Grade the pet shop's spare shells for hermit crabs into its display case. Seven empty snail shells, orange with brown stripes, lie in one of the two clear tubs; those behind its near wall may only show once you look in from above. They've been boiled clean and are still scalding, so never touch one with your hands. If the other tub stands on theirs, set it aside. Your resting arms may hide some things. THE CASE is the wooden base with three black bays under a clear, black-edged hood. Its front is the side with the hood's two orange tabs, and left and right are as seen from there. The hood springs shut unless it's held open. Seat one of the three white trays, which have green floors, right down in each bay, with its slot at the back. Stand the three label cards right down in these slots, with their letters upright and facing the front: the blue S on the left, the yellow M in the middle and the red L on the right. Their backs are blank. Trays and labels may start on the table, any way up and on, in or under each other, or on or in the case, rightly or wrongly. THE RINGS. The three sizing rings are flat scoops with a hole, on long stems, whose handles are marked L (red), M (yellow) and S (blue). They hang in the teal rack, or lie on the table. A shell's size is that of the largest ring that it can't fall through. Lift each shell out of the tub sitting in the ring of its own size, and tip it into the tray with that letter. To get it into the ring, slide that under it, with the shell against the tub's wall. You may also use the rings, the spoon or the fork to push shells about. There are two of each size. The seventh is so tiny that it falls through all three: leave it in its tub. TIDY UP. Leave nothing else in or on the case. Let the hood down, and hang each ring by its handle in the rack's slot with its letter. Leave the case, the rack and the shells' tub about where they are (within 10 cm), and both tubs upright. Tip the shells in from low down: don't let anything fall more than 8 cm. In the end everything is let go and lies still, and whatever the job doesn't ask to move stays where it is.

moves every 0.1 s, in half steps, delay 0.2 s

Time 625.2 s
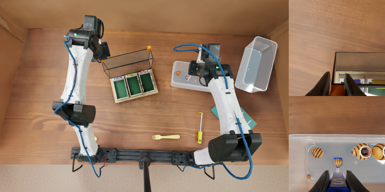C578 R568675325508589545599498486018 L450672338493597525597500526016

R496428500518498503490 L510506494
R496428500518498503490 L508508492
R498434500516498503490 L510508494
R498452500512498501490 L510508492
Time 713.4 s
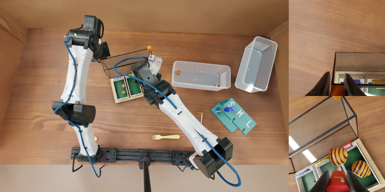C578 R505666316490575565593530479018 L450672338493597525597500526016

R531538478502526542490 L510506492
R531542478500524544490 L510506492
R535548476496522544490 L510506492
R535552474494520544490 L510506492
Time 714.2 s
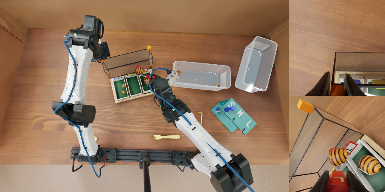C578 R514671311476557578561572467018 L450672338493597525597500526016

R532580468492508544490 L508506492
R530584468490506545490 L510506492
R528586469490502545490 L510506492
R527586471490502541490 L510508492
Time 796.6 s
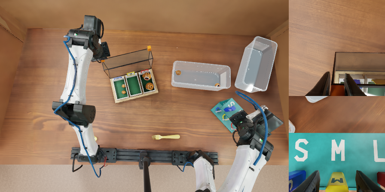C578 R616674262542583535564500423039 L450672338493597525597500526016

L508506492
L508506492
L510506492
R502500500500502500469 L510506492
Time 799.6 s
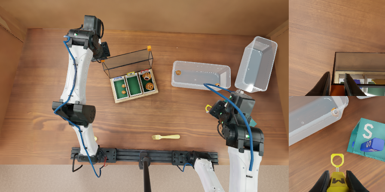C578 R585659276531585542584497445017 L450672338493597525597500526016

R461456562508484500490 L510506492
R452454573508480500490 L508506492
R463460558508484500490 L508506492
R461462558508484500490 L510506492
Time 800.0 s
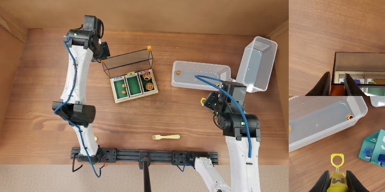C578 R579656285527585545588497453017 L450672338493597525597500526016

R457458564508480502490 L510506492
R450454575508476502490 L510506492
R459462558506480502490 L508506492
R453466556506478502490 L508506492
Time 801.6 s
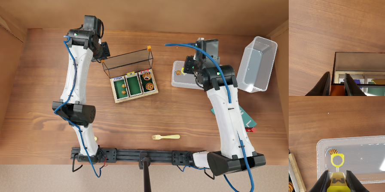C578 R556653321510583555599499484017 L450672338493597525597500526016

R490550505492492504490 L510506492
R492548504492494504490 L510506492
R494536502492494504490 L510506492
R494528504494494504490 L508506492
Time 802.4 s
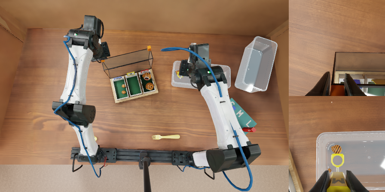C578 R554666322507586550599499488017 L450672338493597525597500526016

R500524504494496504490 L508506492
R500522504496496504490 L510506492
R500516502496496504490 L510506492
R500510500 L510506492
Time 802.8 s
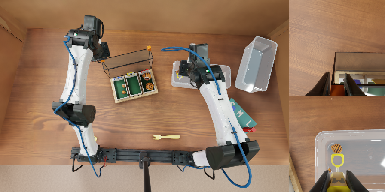C578 R555668323506587549599500488017 L450672338493597525597500526016

R498506500 L510506492
R500506500 L508506492
R500506500 L510506492
R500506500 L510506492
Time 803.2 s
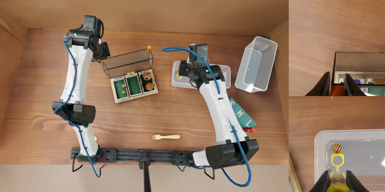C578 R555669323506587548599500488017 L450672338493597525597500526016

L508506492
L508506492
L510506492
L510506492
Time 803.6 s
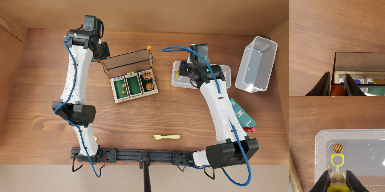C578 R555670323504588548599501489017 L450672338493597525597500526016

L508506492
L510506492
L510506492
R500506500498500498490 L508506492
R500514502 L510506492
R500528504494502498490 L510506492
R500534504492502496490 L508506492
R500530504492502496490 L510506492
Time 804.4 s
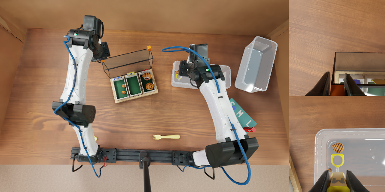C578 R555671323504588546599501490018 L450672338493597525597500526016

R500524506 L510506492
R500516506498500498490 L510506492
R500514506 L508506492
R500516506498500498490 L510506492
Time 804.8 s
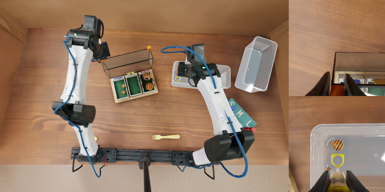C578 R554677323504591542599500490018 L450672338493597525597500526016

R500512504 L510506492
R500512504 L510506492
R500510506498502498490 L510506492
R500514506 L510506492
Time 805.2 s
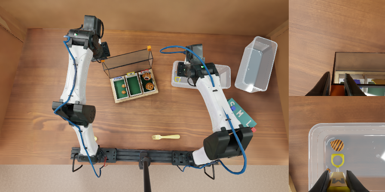C578 R554679324505591541599500490018 L450672338493597525597500526016

R500514506 L510506492
R500514506 L508506492
R500514504 L508506492
R500514504 L510506492
R500514504 L510506492
R500514504 L510506492
R500514504 L508506492
R500514502 L508506492
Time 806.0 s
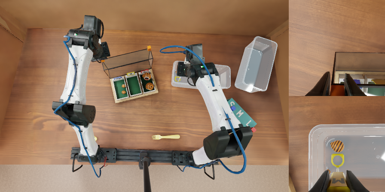C578 R554679324505591541599500489018 L450672338493597525597500526016

R500514502 L510506492
R500514502 L510506492
R500514502 L510506492
R500512502 L508506492
R500514500 L508506492
R503510510502502498490 L510506492
R503504518506502496490 L510506492
R503498524510502495490 L510506492
R505492526512502495490 L510506492
R505486528514504497490 L510506492
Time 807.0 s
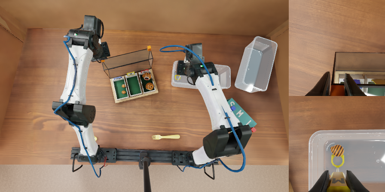C578 R555679327505590544599499489018 L450672338493597525597500526016

R505480528516504497490 L508506492
R505476526516504497490 L508506492
R505472522516504497490 L510506492
R505472512512502497490 L510506492
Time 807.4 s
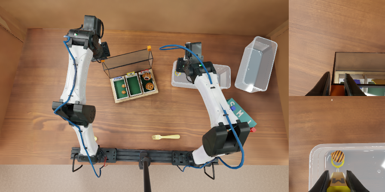C578 R555680332507586550599499488018 L450672338493597525597500526016

R504472506510502497490 L508506492
R502470502510502497490 L508506492
R502464502510502499490 L510506492
R504456494510500499490 L510506492
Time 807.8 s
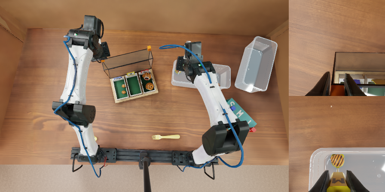C578 R555679334508585552599499487018 L450672338493597525597500526016

R503444490510500501490 L510506492
R501440478506498502490 L508506492
R500434468502498502490 L508506492
R500426470504496504490 L510506492
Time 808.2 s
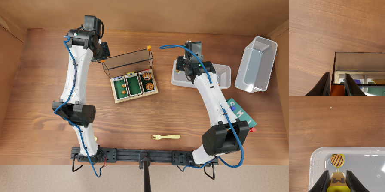C578 R555680334508585551599498487018 L450672338493597525597500526016

R499424476508496506490 L510506492
R495424488512496505490 L510506492
R497422490512496505490 L508506492
R497420488512496505490 L508506492
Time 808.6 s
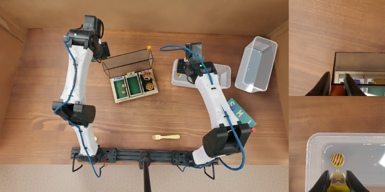C578 R556680329508589546599497488018 L450672338493597525597500526016

R497418486512496507490 L510506492
R497416486512496507490 L510506492
R498416492514496505490 L508506492
R496418500516496505490 L508506492
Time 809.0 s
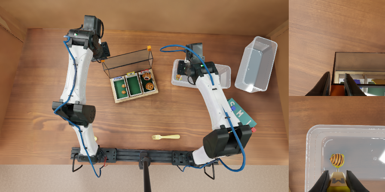C578 R556679326507590542599498489018 L450672338493597525597500526016

R496422502518498505490 L510506492
R496424502518498505490 L510506492
R498426502518498505490 L508506492
R498426502518498505490 L510506492
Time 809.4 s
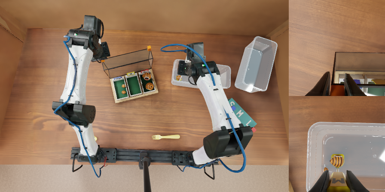C578 R555678325506591541599498489018 L450672338493597525597500526016

R498432502516498503490 L508506492
R500452500512500501490 L510506492
R500482500 L510506492
L508506492
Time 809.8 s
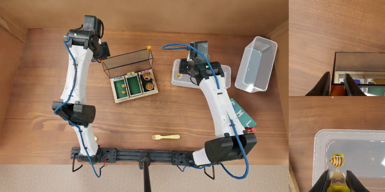C578 R555670326504588548599501490018 L450672338493597525597500526016

R500508498 L510506492
R500508498 L510506492
R500508500 L508506492
R500508500 L510506492
R500508498 L510506492
R500508498 L508506492
R500508498 L508506492
R500508498 L510506492
R500508498 L510506492
R500494498 L510506492
R500482498 L510506492
R500446498504500498490 L510506492
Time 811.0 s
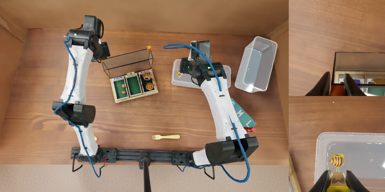C578 R555668325504587549599501490018 L450672338493597525597500526016

R496406506512500497490 L508506492
R488394505514496497490 L508506492
R476394501514492497490 L510506492
R448422493512480497490 L510506492
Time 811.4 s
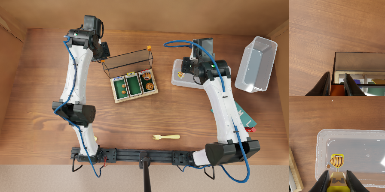C578 R556659324505587548599500490018 L450672338493597525597500526016

R427444488510470497490 L510506492
R415472478506464498490 L510506492
R411478474506460502490 L510506492
R419478474506462504490 L510506492
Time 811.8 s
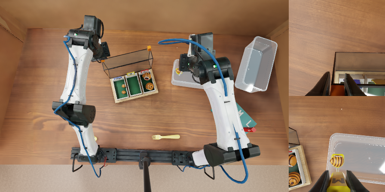C578 R548651322501586550600499499018 L450672338493597525597500526016

R418484472506462504490 L508506492
R412492470506460504490 L510506492
R416498470504462504490 L510506492
R414500466502460504490 L510506492
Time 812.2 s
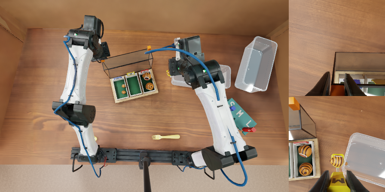C578 R536650319492586551598498517018 L450672338493597525597500526016

R412498466502460504490 L508506492
R416496468504462504490 L508506492
R414498468504460504490 L510506492
R412502466502460502490 L510506492
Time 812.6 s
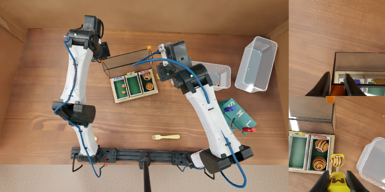C578 R523652315483586549593499536018 L450672338493597525597500526016

R418502468500462502490 L510506492
R412508472502460504490 L510506492
R409512477504458504490 L508506492
R419516482502464502490 L508506492
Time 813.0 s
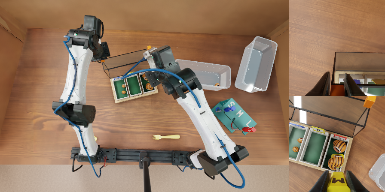C578 R511652310474585545585498553018 L450672338493597525597500526016

R425532484506464500490 L508506492
R428538494514462499490 L510506492
R438550495522462495490 L510506492
R449558491526462493490 L508506492
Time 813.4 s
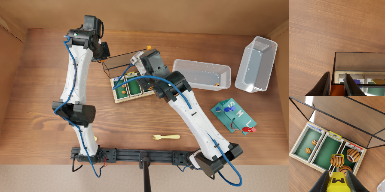C578 R499653308465582545575496567018 L450672338493597525597500526016

R467552484530464490490 L510506492
R481534479531464488490 L510506492
R490512470537464488490 L510506492
R494500470539464488490 L510506492
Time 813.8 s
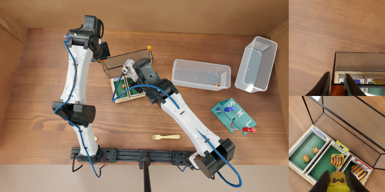C578 R491665309458577548561485578018 L450672338493597525597500526016

R500506466539464484490 L508506492
R500512470539464484490 L510506492
R500518468539466482490 L508506492
R500520466539466480490 L508506492
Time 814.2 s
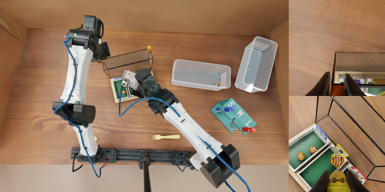C578 R491668306453569555546466582018 L450672338493597525597500526016

R500518462539466478490 L510506492
R500516462539468476490 L508506492
R500518462541470476490 L510506492
R500520464541470474490 L510506492
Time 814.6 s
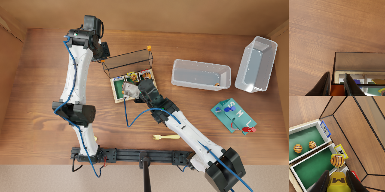C578 R491673301449562560526445579018 L450672338493597525597500526016

R502526464541472472490 L510506492
R502528464541474472490 L508506492
R502532464543478474490 L508506492
R502534464545480474490 L510506492
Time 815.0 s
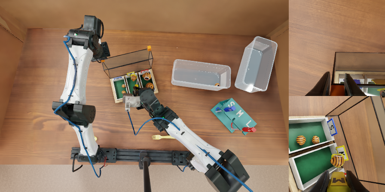C578 R491678296447556564510430570018 L450672338493597525597500526016

R504538468545484472490 L510506492
R504544470545488472490 L510506492
R505552472545492470490 L508506492
R509566472538494468490 L510506492
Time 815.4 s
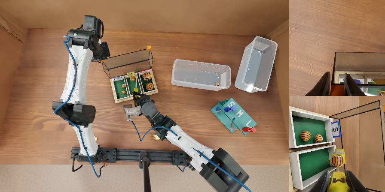C578 R490681291444541572496412548018 L450672338493597525597500526016

R513560477525498471490 L510506492
R513550485523500475490 L510506492
R507538488523500481490 L508506492
R507542488521498481490 L510506492
